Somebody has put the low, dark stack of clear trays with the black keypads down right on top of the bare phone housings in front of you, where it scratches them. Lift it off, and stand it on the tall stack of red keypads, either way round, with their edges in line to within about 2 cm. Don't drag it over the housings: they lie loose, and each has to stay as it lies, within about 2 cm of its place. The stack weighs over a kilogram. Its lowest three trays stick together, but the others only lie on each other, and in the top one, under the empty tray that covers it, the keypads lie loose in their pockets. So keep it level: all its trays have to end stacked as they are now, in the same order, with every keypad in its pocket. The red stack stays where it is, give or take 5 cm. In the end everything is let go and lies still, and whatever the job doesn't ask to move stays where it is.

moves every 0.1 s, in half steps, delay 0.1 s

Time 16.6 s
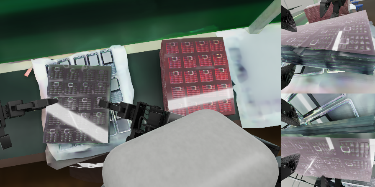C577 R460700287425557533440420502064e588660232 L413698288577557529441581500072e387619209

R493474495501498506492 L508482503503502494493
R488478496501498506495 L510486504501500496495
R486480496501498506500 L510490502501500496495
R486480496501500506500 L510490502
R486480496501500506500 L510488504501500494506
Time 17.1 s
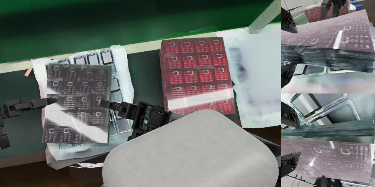C577 R461700287425557533440420502059e589659232 L413698288577557529441581501069e387619209

R486480496499498506500 L510488504
R486478496499498506500 L510490504
R486478498501498506500 L512490502
R486478500503500507500 L512490502
R486478500503500507500 L512490502
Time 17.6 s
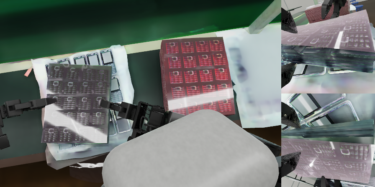C577 R461700287425557533440420502059e589659232 L413697288577556529441581500068e387619209

R486478498501498506500 L510490504
R486478496501498506500 L510490504
R486478496501498506500 L512490504
R486478498501500506500 L512490504
R486478498501500506500 L512490504
R496472499501498506500 L521484505
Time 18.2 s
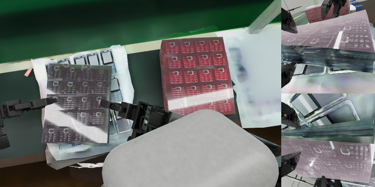C577 R461700287425557533440420502059e590659232 L413697288577556529441581500068e387618209

R506466501501498506500 L531476507
R512460504501498506500 L535472508
R510460504501498506500 L534470505
R510462502501498506500 L536472506
R510462502503498507500 L536472506
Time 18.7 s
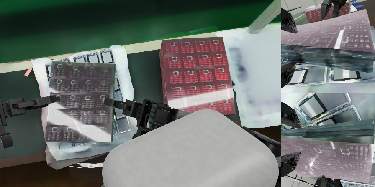C577 R465696288425558532440420502059e593658233 L417694289577556530441581500068e386618208

R512460502503498507500 L536472506
R510460502501498508500 L536472506
R502466500501498508500 L526478502
R502468500501498506500 L526478502
R508466499501498506500 L532474503
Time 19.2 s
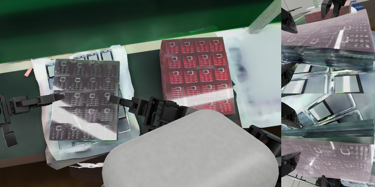C577 R470693290425557532440420502059e598656233 L422691290577556530441581500068e386618206

R512462502501500506500 L536470506
R512462502501498506500 L536472506
R512464502501498506500 L536472506e495488493
R514464504503498507500 L538472506e495486493
R512464500501498506500 L536474502501500496500
